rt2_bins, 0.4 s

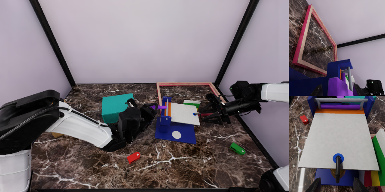R 287 -266 140, 11 84 -53, 99 -13 0, 45. L 320 -39 157, 83 -55 -12, -5 -28 96, 42. Camera -89 1 581, 76 1 -65, 0 -100 -1

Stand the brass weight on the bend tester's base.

0 129 132 127 118 129 123 129 128 128 128 128 128 128 137
